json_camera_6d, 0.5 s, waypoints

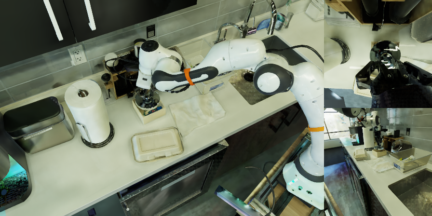R -71 -62 1325, -7 53 84, 87 -38 31, 42. Camera 1164, 0 -59 -81
{"arm": {"position": [-0.071, -0.062, 1.325], "rotation": [-0.484, -0.759, 0.437, 0.872, -0.377, 0.312], "gripper": 0.042}}

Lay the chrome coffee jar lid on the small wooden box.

{"arm": {"position": [-0.067, -0.050, 1.331], "rotation": [-0.481, -0.750, 0.454, 0.876, -0.390, 0.283], "gripper": 0.002}}
